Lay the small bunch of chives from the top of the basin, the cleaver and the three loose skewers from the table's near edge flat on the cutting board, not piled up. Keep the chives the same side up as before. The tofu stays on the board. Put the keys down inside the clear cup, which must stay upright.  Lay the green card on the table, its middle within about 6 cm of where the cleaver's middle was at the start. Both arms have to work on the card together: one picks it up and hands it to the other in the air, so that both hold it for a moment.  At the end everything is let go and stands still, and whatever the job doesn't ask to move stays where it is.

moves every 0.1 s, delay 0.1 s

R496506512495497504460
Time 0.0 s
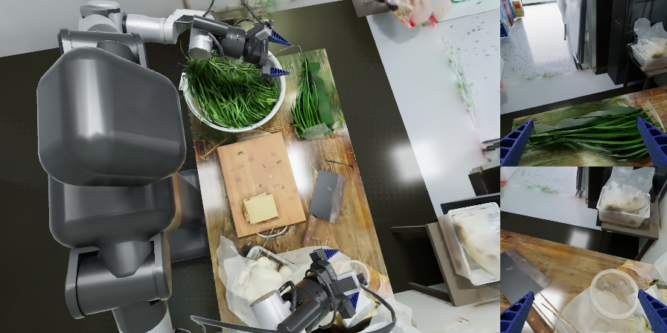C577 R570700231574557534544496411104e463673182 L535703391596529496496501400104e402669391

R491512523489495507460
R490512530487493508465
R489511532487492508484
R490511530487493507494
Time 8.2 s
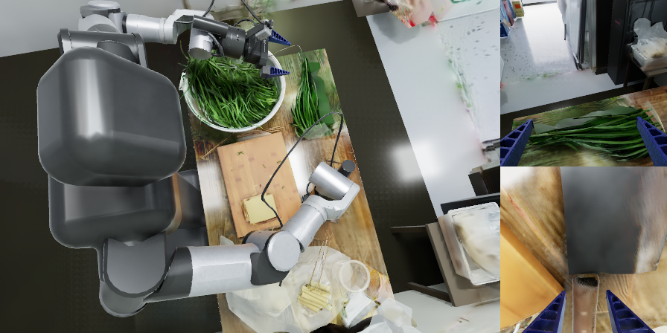C577 R562756271505599488596492475042e513661245 L535703391596529496496501400104e402669391

R499512496
R501510496
R502507492499499500500
R503505491499498499500
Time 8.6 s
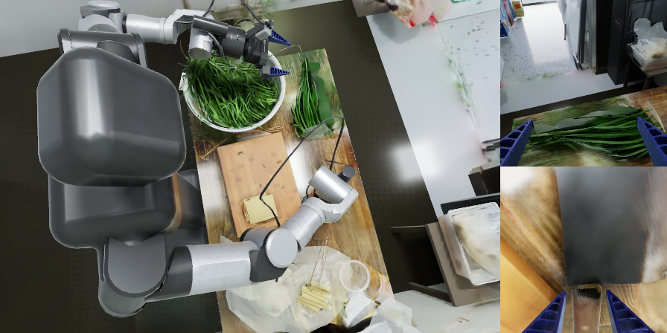C577 R562760270505599489596493475042e512662246 L535703391596529496496501400104e402669391

R504504491
R504504493499498499500
R504504494499497499500
R504504492499497499500
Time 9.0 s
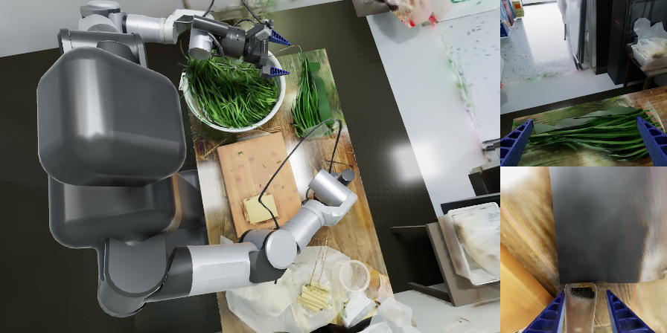C577 R563762268506599489597492477042e512663246 L535703391596529496496501400104e402669391

R504503492
R503501494
R502500496
R502500497
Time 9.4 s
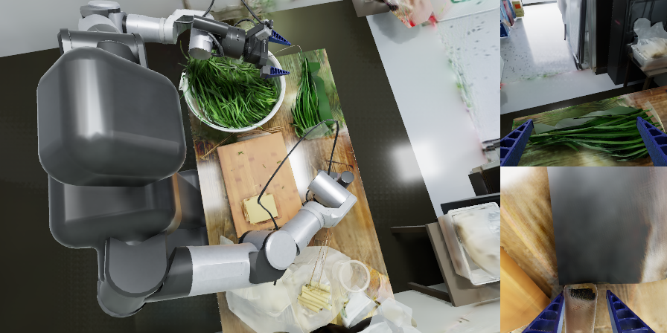C577 R563763267507599488598491480042e512663245 L535703391596529496496501400104e402669391

R502500497
R502500497
R501500498
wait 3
R500500499500498500460
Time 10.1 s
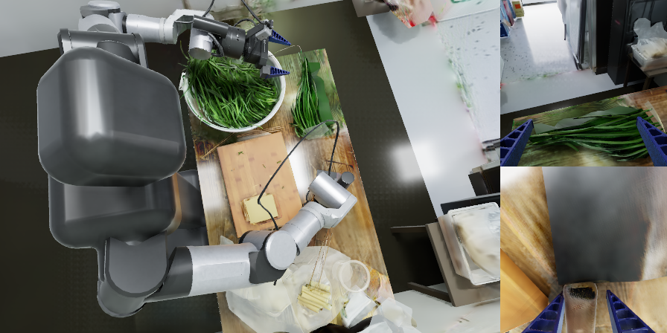C577 R564763266507599488597491480042e512663245 L535703391596529496496501400104e402669391

R500500499500497500460
R499500502500497500471
R499500504501498500470
R499500504501499501470
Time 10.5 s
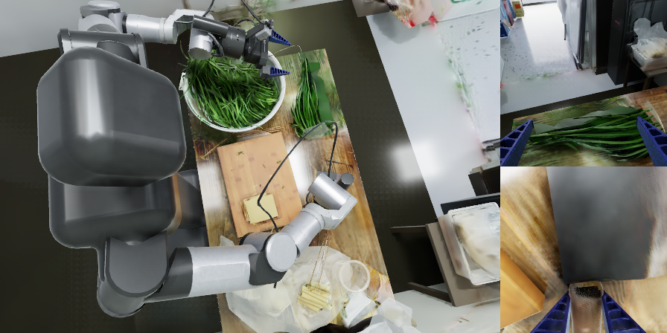C577 R564763265508599487598490482031e512663244 L535703391596529496496501400104e402669391

R499500503
R499500503
R499500502
R499500502
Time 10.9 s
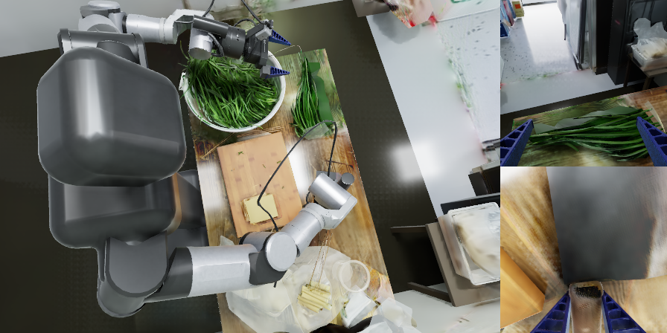C577 R564763265507599488598491482031e512663244 L535703391596529496496501400104e402669391

hold
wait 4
R500486503
R500472505
R497469511500496499490
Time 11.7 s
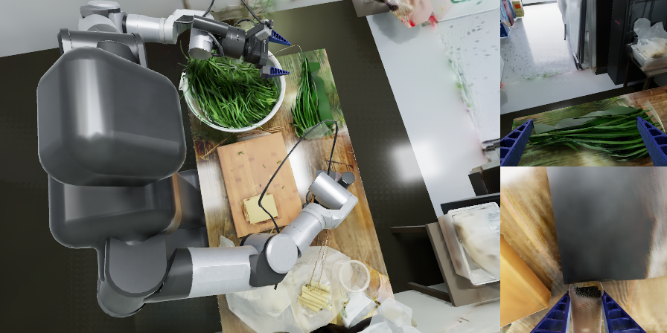C577 R563762266506599488598492481031e512663243 L535703391596529496496501400104e402669391

R491473515500492499490
R481484517500487499490
R475492517500485499490
R469498517500483500490
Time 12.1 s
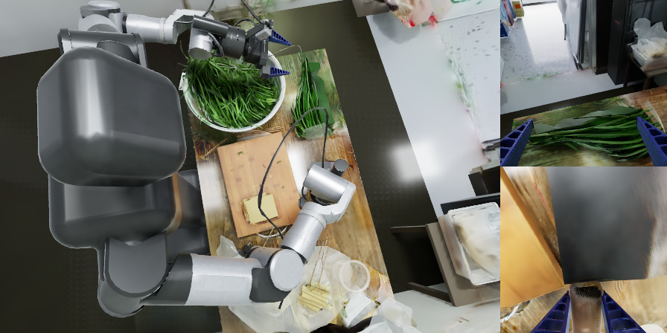C577 R560751271508599489599491490031e515659236 L535703391596529496496501400104e402669391

R470498517500483499490
R470498516500483499490
R469499517500483500490
R471499516500484500490
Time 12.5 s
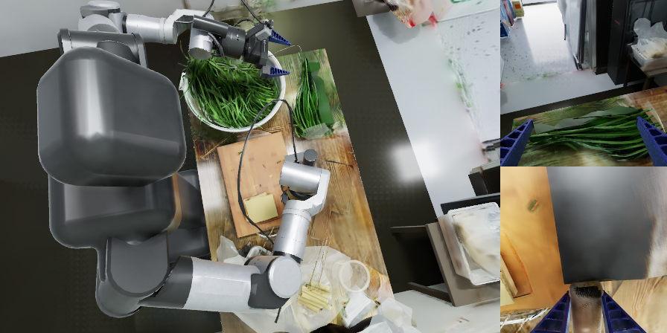C577 R545751278510599492598491517031e514661231 L535703391596529496496501400104e402669391

R475499514500485499490
R482500510500489499490
R486504507500492500490e496508501
R489506506500493500490
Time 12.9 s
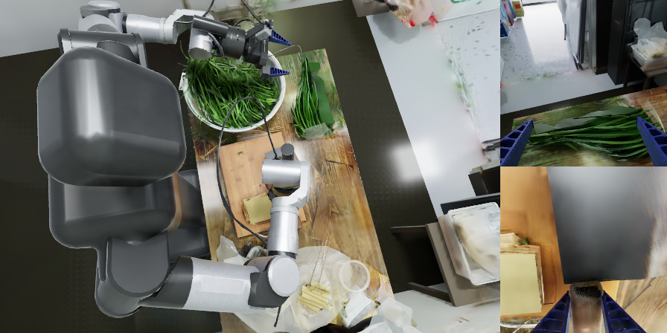C577 R537751283512599494594491532031e513662231 L535703391596529496496501400104e402669391

R488507506500494500490
R494503504500496499490
R498504503
R500506502
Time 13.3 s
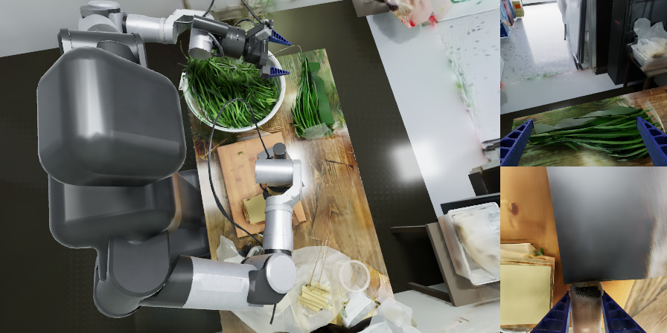C577 R533754285512599494592492539031e512665232 L535703391596529496496501400104e402669391

R500507500
R502507497
R502507498
R502507499
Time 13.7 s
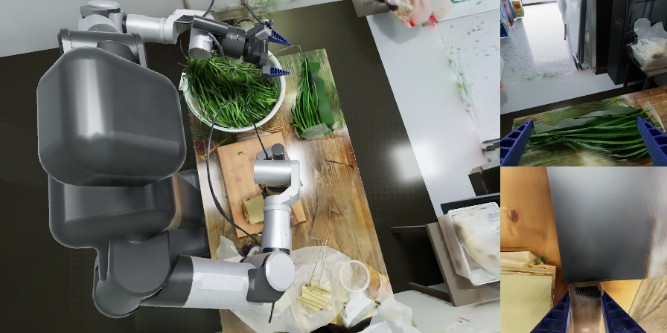C577 R532756285512599495591491540031e511666232 L535703391596529496496501400104e402669391

R502505499
R502502498
R503501498
R503500499
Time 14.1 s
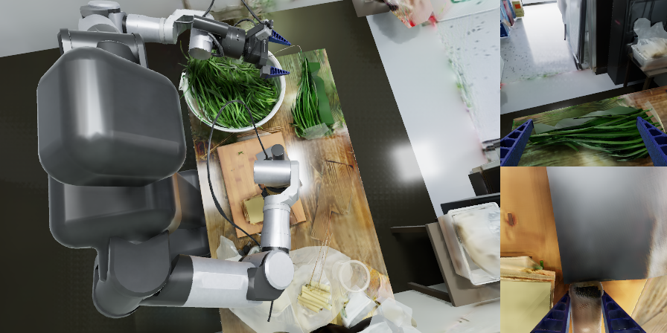C577 R532758285512599495591491540031e511667233 L535703391596529496496501400104e402669391

R502500498
R502500498
hold
R501500500500500500514
R501500500500500500512
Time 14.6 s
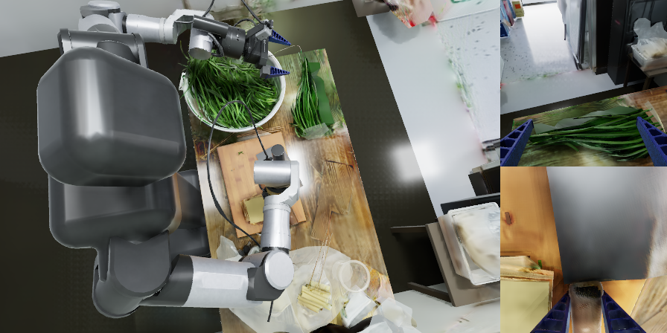C577 R532758285512599494591491540031e511667233 L535703391596529496496501400104e402669391

R500500499500500500510
hold
hold
hold
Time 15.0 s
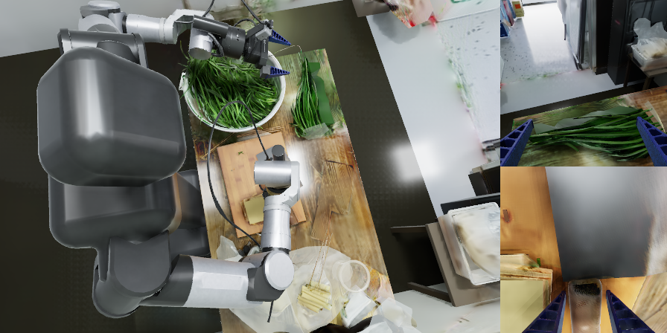C577 R533758285512599494591491540041e511666232 L535703391596529496496501400104e401669391

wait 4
R498489500 L487501506500498499500
R497478500 L473503512500497499500
R497472502 L467505515500496499500
R496472502 L468504515500496499500
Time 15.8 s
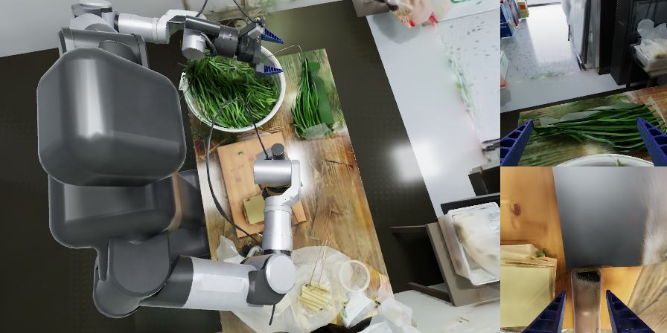C577 R532753284512599494591491540041e512665231 L528704395596527499499501400104e396666390

R497484502 L467504515500496499500
R499494502 L467504515500496499500
R499499500 L467505514500496499500
L467505514500496499500
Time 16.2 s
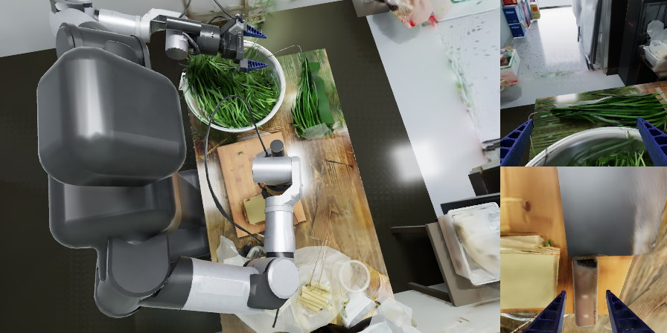C577 R531747285512599494591491540041e513663230 L516705400597526504504501400104e387659388

L466506514500496500500
L466506513500496500500
L465506511500497500500
L465506510500497500500
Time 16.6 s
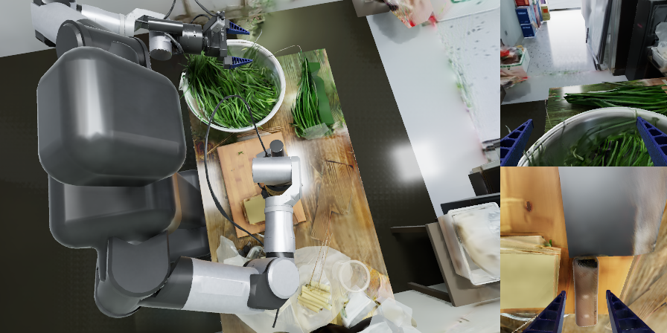C577 R531747285512599495591491540041e513662230 L501706405597523510510500400104e380650385

L464507508
L464507507499498501500
Re503495502 L463508505
Re503494502 L463508504
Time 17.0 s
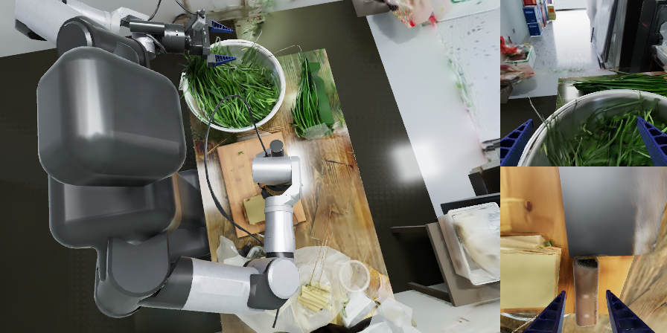C577 R531747285512599494591491540041e513662230 L487708408597523512513500401104e376642383

L463509503500500502500
L463508502
L463508500500500503500
L463508499500500503500
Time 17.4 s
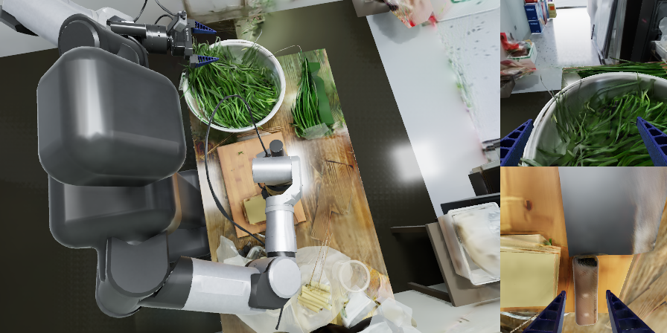C577 R531747285512599494591491540041e514661230 L472711409596524512513500401104e373635381

L464507499
L463508500500500502500
L463508500500500503500
L463507500
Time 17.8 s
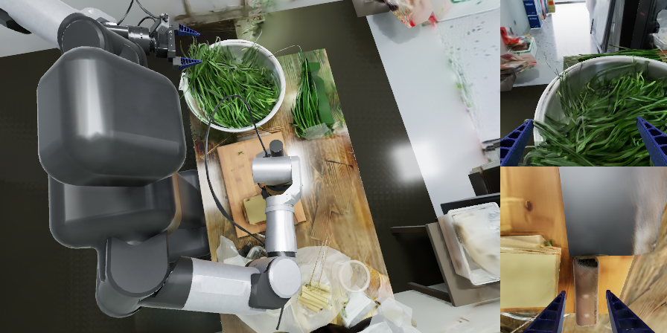C577 R531747285512599494591491540041e514661230 L458713408596527511512500401104e372632380

L463507500500501502500
L463508500
L463508500500500502500
L463508499499500503500
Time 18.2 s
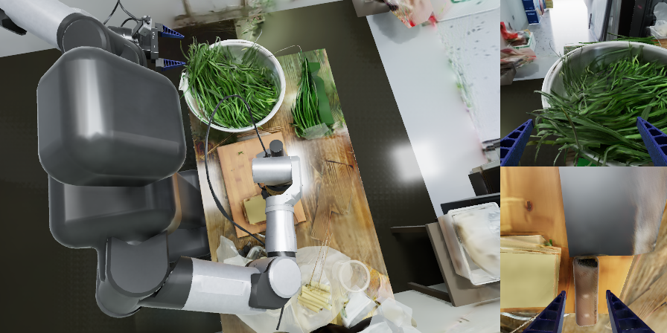C577 R531747285512599494591491540041e514661230 L443715407595529510510500401104e371631378

L465511499499501504500
L466515500500502504500
L471522500500503505500
L475527500500504506500
